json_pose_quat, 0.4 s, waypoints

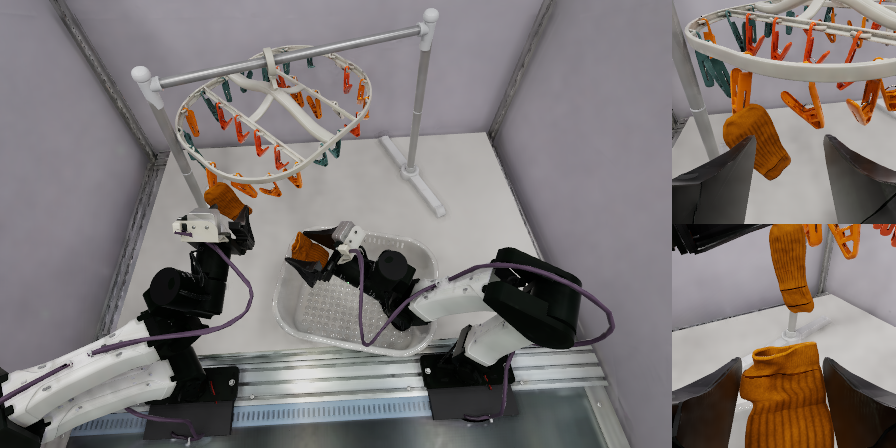R 214 43 236, 50 83 24, 85 -52 3, 61. L 247 173 332, 97 -10 23, -9 -100 -3, 55. Camera -174 -26 881, 56 -1 -83, -5 -100 -3
{"right": {"position": [0.214, 0.043, 0.236], "rotation": [0.378, -0.534, -0.312, -0.689], "gripper": 0.061}, "left": {"position": [0.247, 0.173, 0.332], "rotation": [0.029, 0.618, -0.039, 0.785], "gripper": 0.055}}

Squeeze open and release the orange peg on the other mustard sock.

{"right": {"position": [0.211, 0.046, 0.277], "rotation": [0.403, -0.494, -0.280, -0.718], "gripper": 0.022}, "left": {"position": [0.245, 0.169, 0.336], "rotation": [0.042, 0.610, -0.038, 0.791], "gripper": 0.056}}
